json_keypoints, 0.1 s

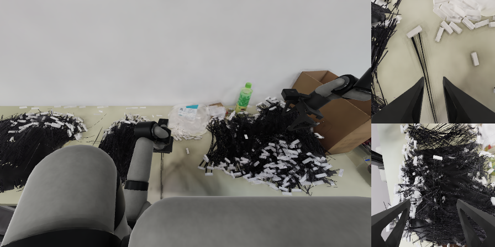R 475 -334 232, 5 37 -93, 99 -13 0, 79. L 464 159 63, 36 -6 -93, -10 -99 3, 32. Base. Camera 64 62 645, 69 0 -72, 0 -100 0
{"right": {"points": [469.9, -379.0, 343.3, 426.1, -327.9, 232.2, 524.8, -340.5, 232.1]}, "left": {"points": [420.2, 166.9, 174.4, 461.1, 133.5, 63.6, 466.5, 185.1, 62.2]}, "base": [0.0, 0.0, 0.000]}

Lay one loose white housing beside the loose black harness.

{"right": {"points": [469.9, -379.0, 343.6, 425.9, -327.8, 232.5, 525.1, -340.5, 232.4]}, "left": {"points": [446.0, 163.9, 173.9, 482.7, 126.0, 62.8, 495.2, 178.2, 62.1]}, "base": [-0.2, 0.2, 0.000]}
